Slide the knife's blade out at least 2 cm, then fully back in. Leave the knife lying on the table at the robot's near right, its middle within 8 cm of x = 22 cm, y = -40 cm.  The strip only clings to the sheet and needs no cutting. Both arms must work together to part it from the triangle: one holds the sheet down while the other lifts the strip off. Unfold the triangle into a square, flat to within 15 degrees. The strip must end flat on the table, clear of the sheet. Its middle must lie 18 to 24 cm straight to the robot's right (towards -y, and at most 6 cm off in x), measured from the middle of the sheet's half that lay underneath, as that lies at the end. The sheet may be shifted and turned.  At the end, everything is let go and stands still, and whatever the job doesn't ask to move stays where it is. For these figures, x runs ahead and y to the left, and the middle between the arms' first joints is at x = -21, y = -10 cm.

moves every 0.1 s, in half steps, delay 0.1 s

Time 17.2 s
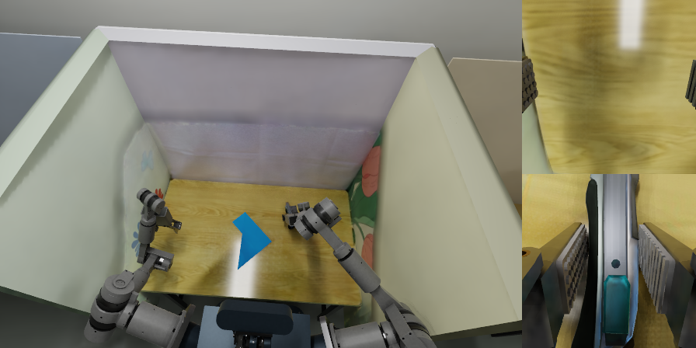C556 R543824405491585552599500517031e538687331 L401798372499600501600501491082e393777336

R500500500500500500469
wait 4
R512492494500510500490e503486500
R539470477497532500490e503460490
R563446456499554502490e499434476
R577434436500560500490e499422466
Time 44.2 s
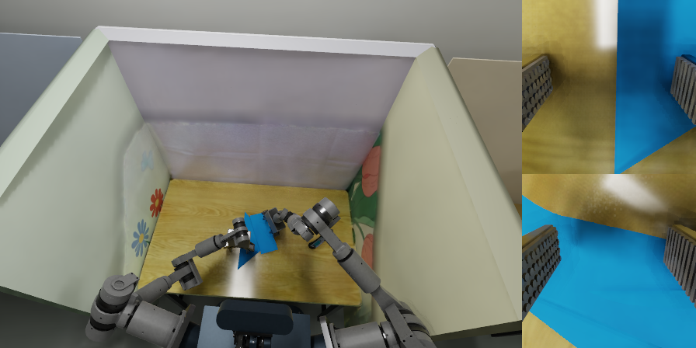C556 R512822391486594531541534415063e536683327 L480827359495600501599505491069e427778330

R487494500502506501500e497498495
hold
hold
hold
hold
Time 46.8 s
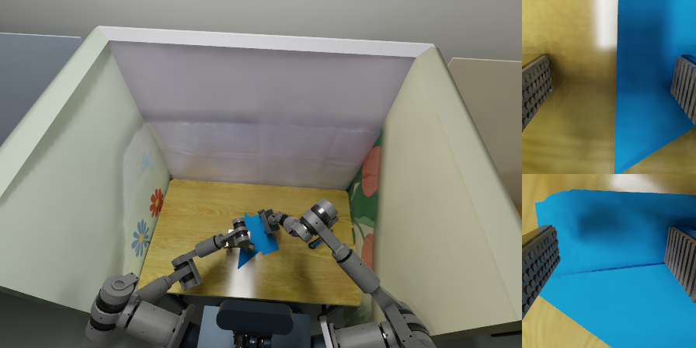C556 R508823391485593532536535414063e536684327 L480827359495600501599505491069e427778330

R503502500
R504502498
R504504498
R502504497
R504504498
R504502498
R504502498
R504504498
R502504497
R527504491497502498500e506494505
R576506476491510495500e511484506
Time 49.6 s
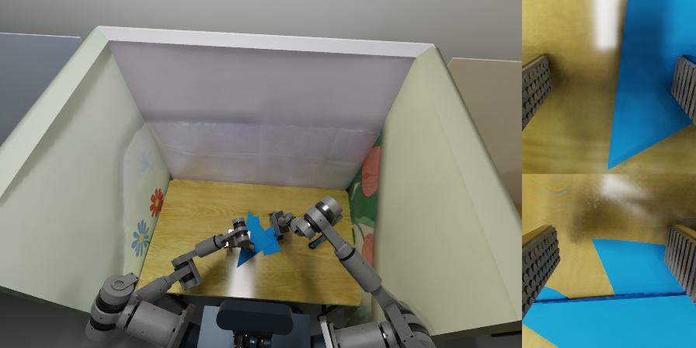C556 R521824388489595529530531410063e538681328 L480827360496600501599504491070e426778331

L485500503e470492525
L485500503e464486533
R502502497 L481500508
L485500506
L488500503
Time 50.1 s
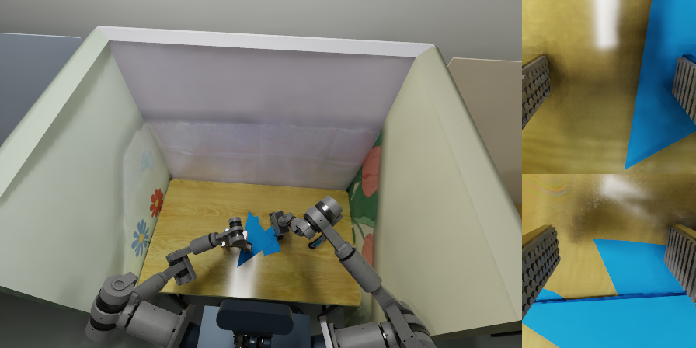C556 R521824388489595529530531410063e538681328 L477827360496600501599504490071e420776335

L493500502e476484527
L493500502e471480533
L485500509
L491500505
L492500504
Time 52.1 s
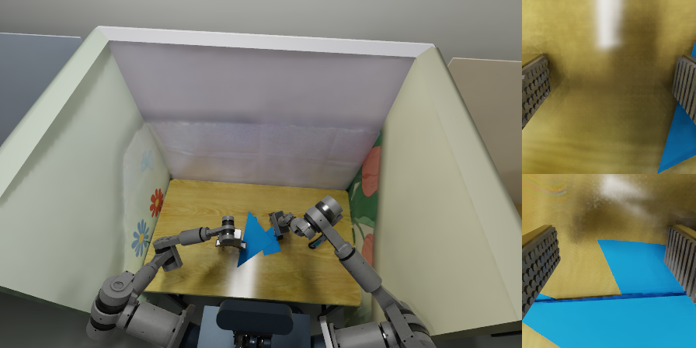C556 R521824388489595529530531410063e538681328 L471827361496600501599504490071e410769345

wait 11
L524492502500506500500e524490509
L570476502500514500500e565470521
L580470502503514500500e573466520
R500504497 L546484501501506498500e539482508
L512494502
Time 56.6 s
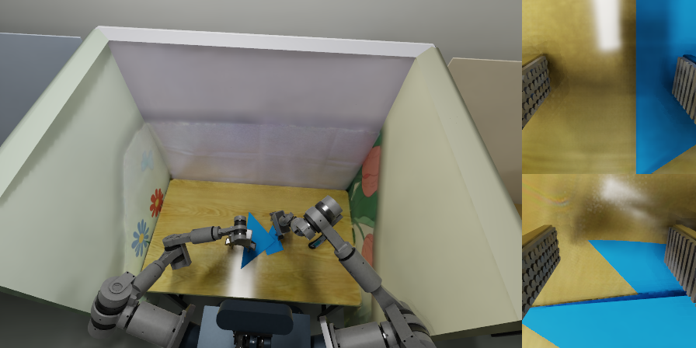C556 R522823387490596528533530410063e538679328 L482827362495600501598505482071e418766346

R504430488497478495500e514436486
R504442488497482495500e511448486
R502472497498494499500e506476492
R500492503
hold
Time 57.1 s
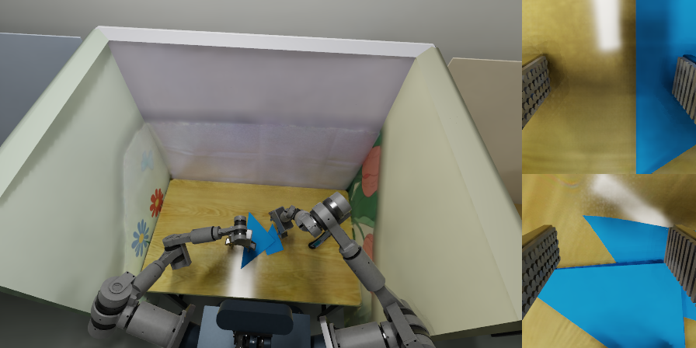C556 R523813384489597524544526414063e540671326 L482827362495600501598505482071e418766346

hold
hold
R498508499503500500500e503502505
R494524498e512512517
R491540493506502499500e519522528
R488544493508504499500e523526532
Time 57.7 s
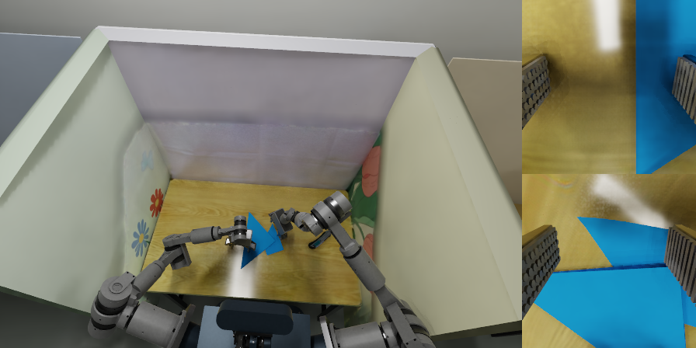C556 R523817384491596528544529415063e542673329 L482827362495600501598505482071e418766346

R487540487504504501500e523526529
R492524491e515518520
R498510493e503508505
hold
hold
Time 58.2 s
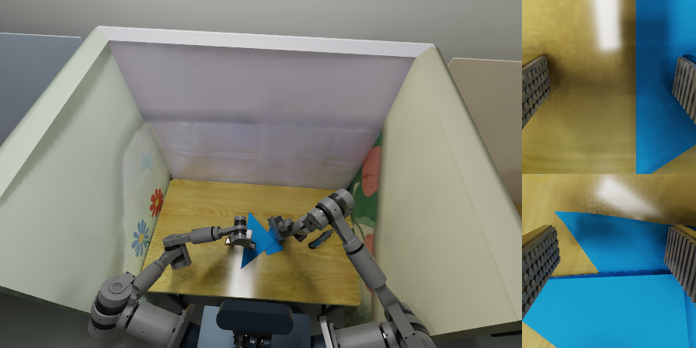C556 R521823382491595529542530415063e546677333 L482827362495600501598505482071e418766346

hold
hold
R500500500501502498500e494502495
Re494500495
R500500503e502500501
R502500504504500498500e502500501
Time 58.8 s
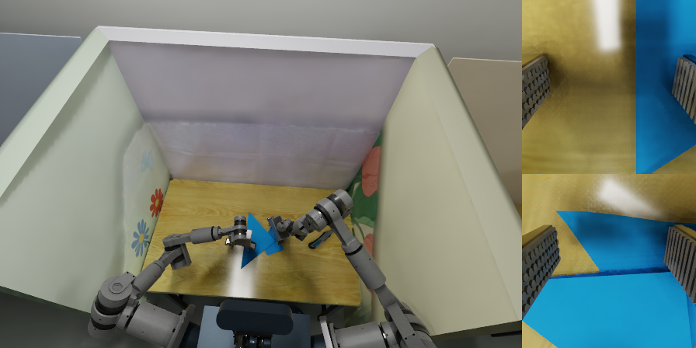C556 R521823383491595530541531414063e545677333 L482827362495600501598505482071e418766346

R505498504e498500499
R503498502501502498500e494500495
R502498507505502497500e494500495
R502498507507502498500e500500500
R501498506506502499500e505500504
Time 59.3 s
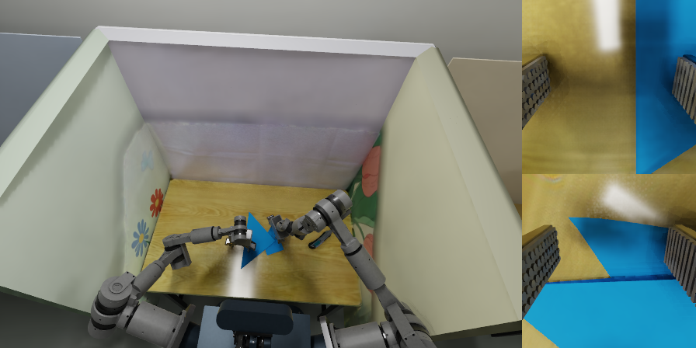C556 R521822384493594534541534415063e545677332 L482827362495600501598505482071e418766346

R499498507507502501500e498500499
R499496507507500501500e497498498
R499496507507500501500e495498496
R499496507507500501500e495500496
R499498504506498502500e497500498
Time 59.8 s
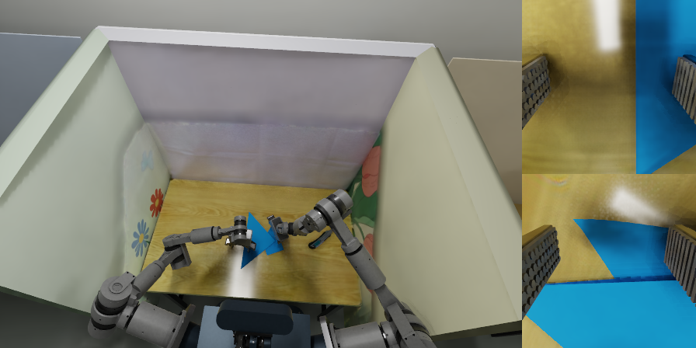C556 R521822385493592539540538417063e545677332 L482827362495600501598505482071e418766346

R499498504508500503500e497500498
R498498503506498502500e495500496
R498500499505500504500e495500496
R501500498505498504500e495500496
R500500497502498504500e497498498
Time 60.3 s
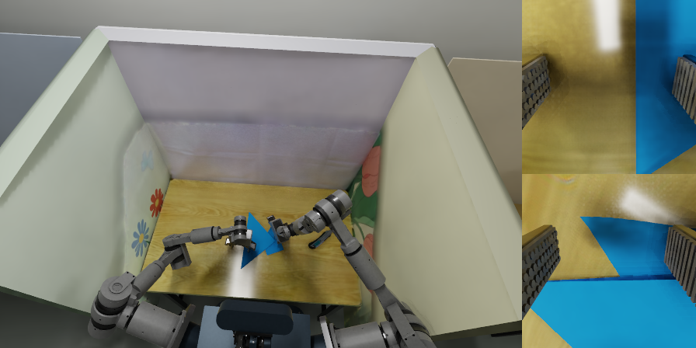C556 R520821385490590543539543419063e544677332 L482827362495600501598505482071e418766346

R500500497502498504500e497498498
R501500496502498504500e497500498
R501502496501498506500e498500499
R501502496e498500499
R504502495e497500498
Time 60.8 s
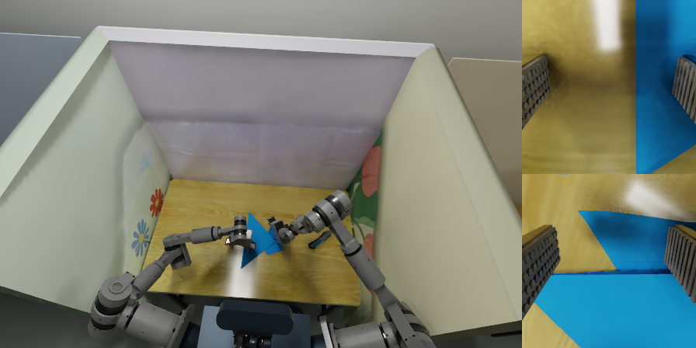C556 R520822384487589543539545420063e544677331 L482827362495600501598505482071e418766346

R504502495499498502500e498500499
R504502495e498500499
R504500498e498500499
R503500500e500500500
R504502501
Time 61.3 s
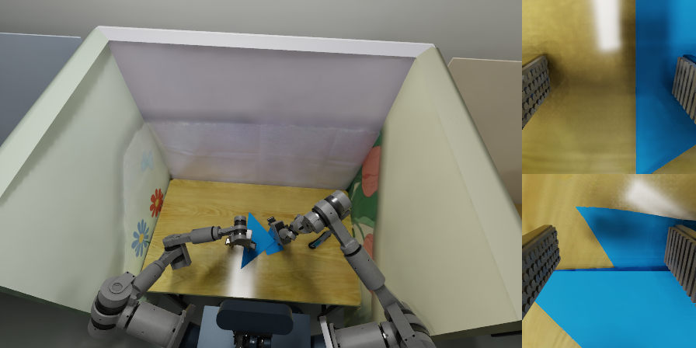C556 R520821384486589543540545420063e543677331 L482827362495600501598505482071e418766346

R506502499
hold
hold
hold
hold
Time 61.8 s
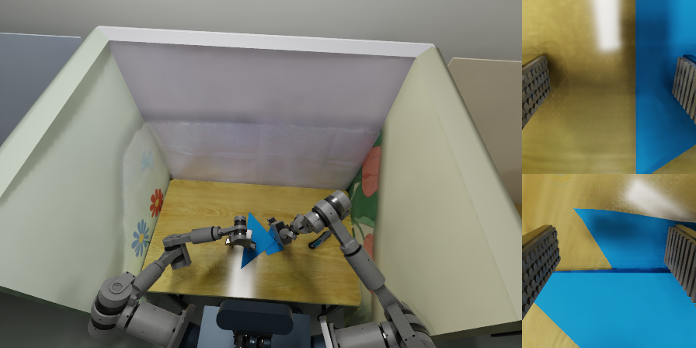C556 R520822383486589543539545420063e544677331 L482827362495600501598505482071e418766346

R495500496499498504500e506500505
R489500488498498506500e511498509
R489502488496498505500e509498507
R494500495e505500504
hold
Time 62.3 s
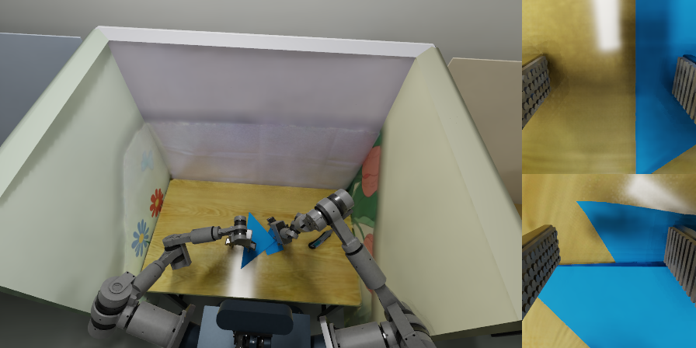C556 R519821383482589542540546420063e545676332 L482827362495600501598505482071e418766346

hold
hold
hold
R497488498503500502500e493492492
R492464497508500506500e491474483
R491460495507500508500e494472482
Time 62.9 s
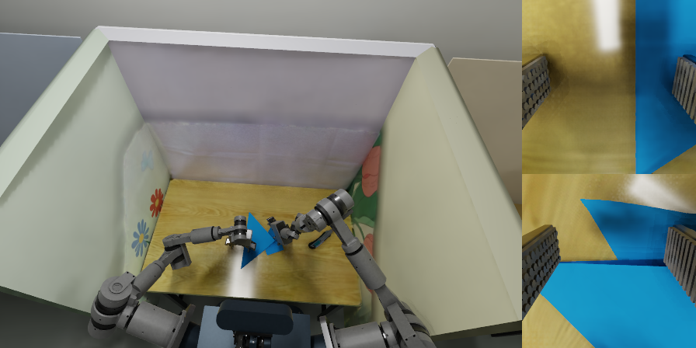C556 R519818383481587545539549422063e545675331 L482827362495600501598505482071e418766346

R494480498e497486490
R497496500
hold
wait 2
R494494498503498505500e498500499
R484478498510494516500e500496497
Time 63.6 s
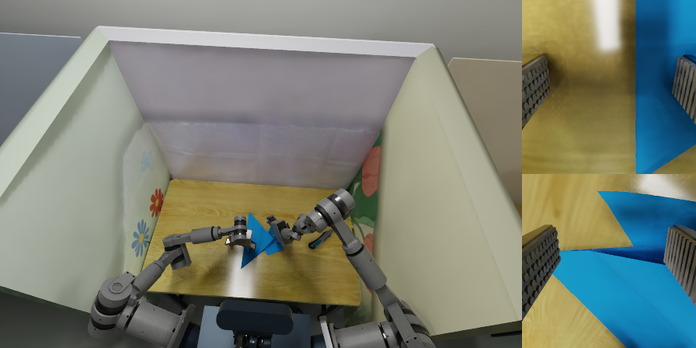C556 R517814383477585547538552424063e544672329 L482827362495600501598505482071e418766346

R477462497514492521500e500494497
R484468495509494517500e500494497
R495486496504498508500e500498500
hold
hold
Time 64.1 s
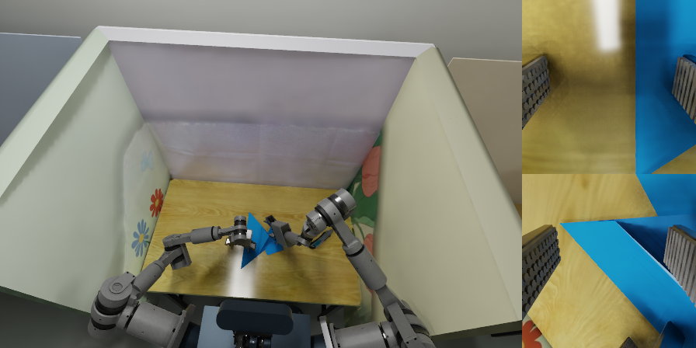C556 R513809382465578551534562429063e544671329 L482827362495600501598505482071e418766346

hold
hold
R500502500502496497500e496504499
R495504496508484493500e493508499
R491506493514470488500e492514501
R489506488521460483500e489520501
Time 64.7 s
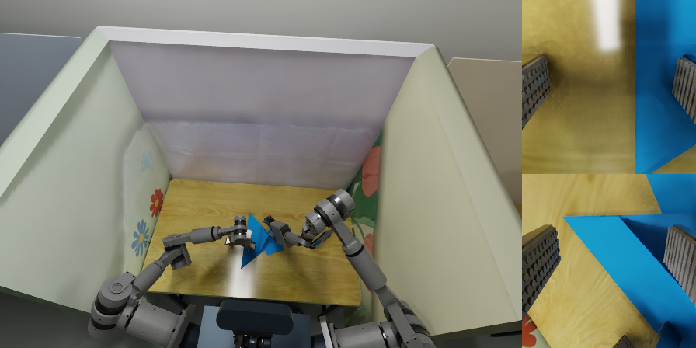C556 R512809381462577552545564438063e543672329 L482827362495600501598505482071e418766346

R487508484525454482500e487522500
R488508483526452480500e487524500
R488508480525454482500e489524501
R489506481524460483500e490522500
R491504485520468488500e491518498
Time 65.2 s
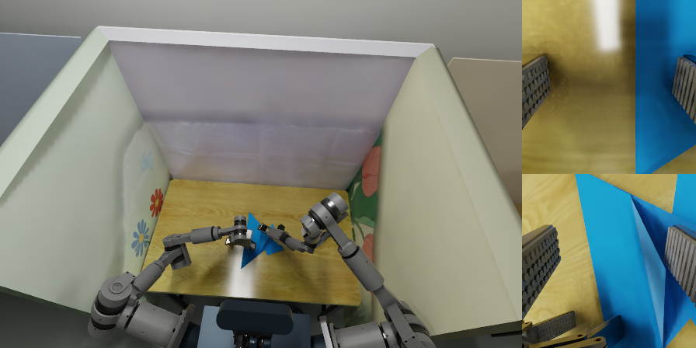C556 R508810377452571551575563481063e540677329 L482827362495600501598505482071e418766346

R495504491511480493500e494512501
R500502497504494495500e498504499
hold
hold
hold
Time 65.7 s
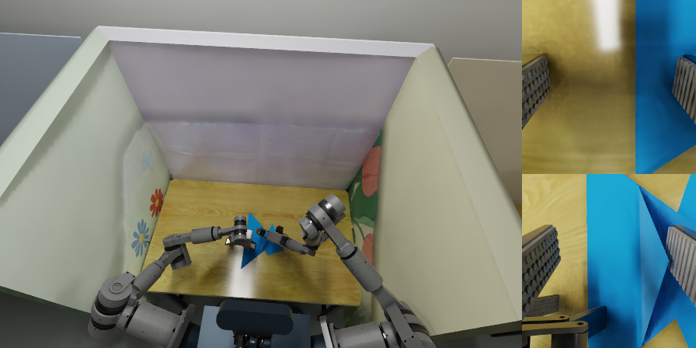C556 R507811376450571551578562490063e539679329 L482827362495600501598505482071e418766346

hold
R500500500500498500484
R500500500500500500484
R502500501502500501489
hold
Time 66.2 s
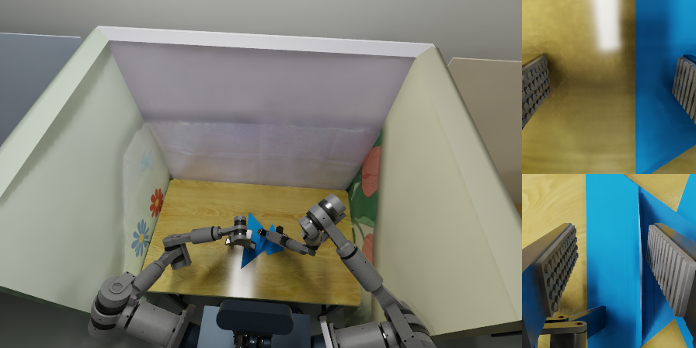C556 R508810376450570551578562491043e539680329 L482827362495600501598505482071e418766346

hold
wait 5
R507510498503504500500e498512503
R528526497508508499500e495540509
R536530493510508497500e497544510
R521518493e498522506
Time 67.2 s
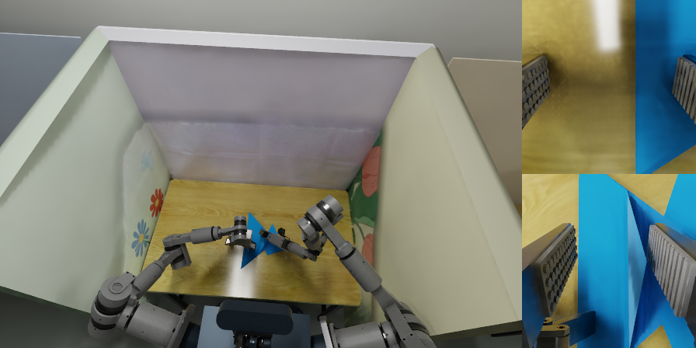C556 R512814375453568556578562491044e539684330 L482827362495600501598505482071e418766346

R505506497
hold
hold
hold
R498500499500500500460
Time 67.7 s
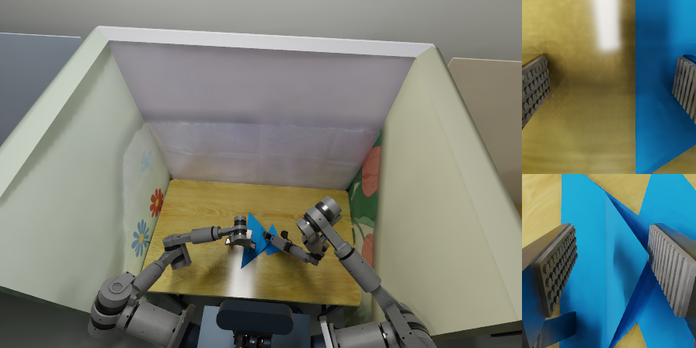C556 R514815375454568557579561490044e539686331 L482827362495600501598505482071e418766346

R500500500500500500460
R500500500500500500467
R500500500500500500486
hold
hold
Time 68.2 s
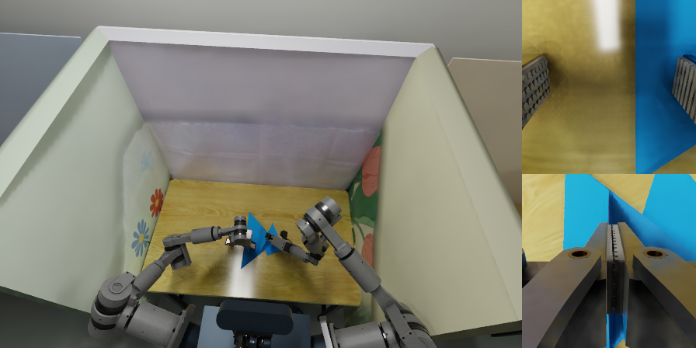C556 R513815374453568557579561491000e539686331 L482827362495600501598505482071e419766346

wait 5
L500490500e502496504
L500468500e506486512
L502462501e504484514
L503480502e502492507
L502494501
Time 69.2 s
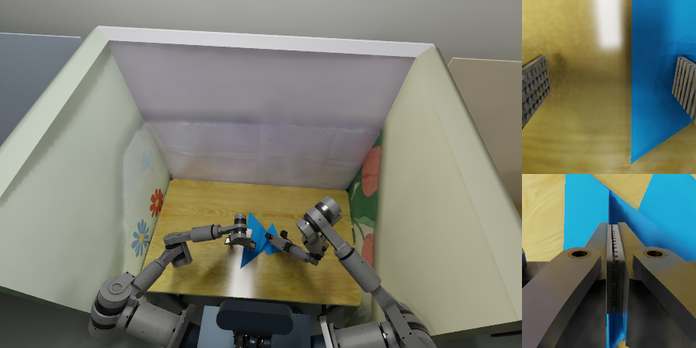C556 R513815375453568557578562491000e539686331 L482822361495600501598505482071e419765347

hold
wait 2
L496496505501502498500e496502499
L483484518501504498500e488506498
L463468534502504497500e480510497
L443454546504504495500e469516493
